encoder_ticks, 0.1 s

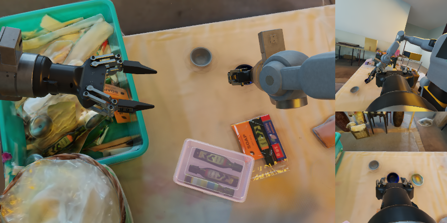R joints -140 -60 64 90 141 -1 27, 583 -201 22, 47 4 -88, 8 -100 0, 72. L joints 147 34 -92 -88 -91 -12 67, 425 41 322, -16 -98 -11, -97 14 21, 73. Camera 116 42 975, 37 -4 -93, -10 -100 0
455,1364,2779,3069,3650,2033,2353,72,3720,2436,998,1050,1013,1914,2810,73

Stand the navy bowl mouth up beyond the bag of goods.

466,1369,2778,3078,3651,2028,2356,73,3720,2436,998,1050,1013,1914,2810,74
